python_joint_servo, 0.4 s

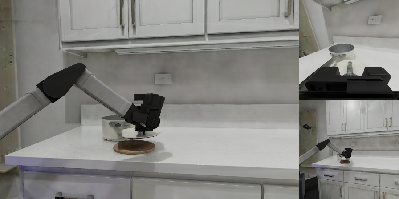R joints -12 143 106 18 -77 -18, 587 46 95, 40 91 -8, 92 -40 -3, 19. Camera 77 -652 270, 63 78 -6, 78 -63 -1
arm.servo_j([-0.201, 2.500, 1.849, 0.307, -1.348, -0.307])
arm.gripper.move(0.019)

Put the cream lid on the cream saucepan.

arm.servo_j([-0.211, 2.482, 1.925, 0.385, -1.154, -0.138])
arm.gripper.move(0.000)
